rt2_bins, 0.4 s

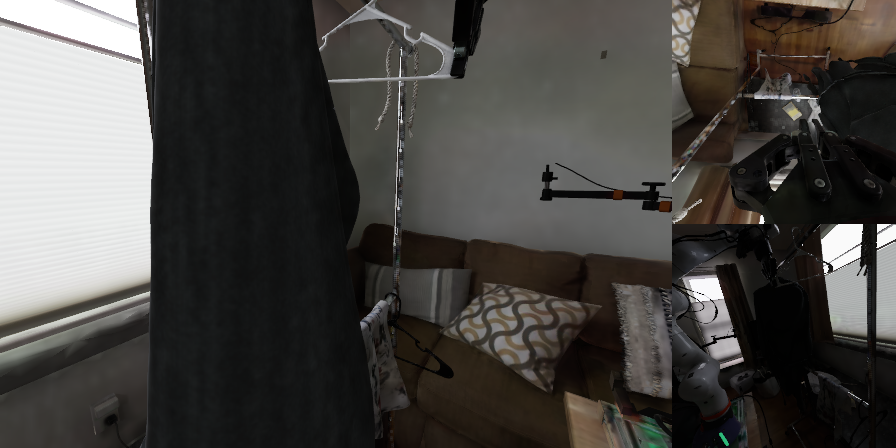R 393 -29 990, 16 1 -99, -9 100 -1, 7. Camera 262 509 806, 59 -79 -17, -80 -60 -1

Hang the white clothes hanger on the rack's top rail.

0 133 128 117 126 133 127 255
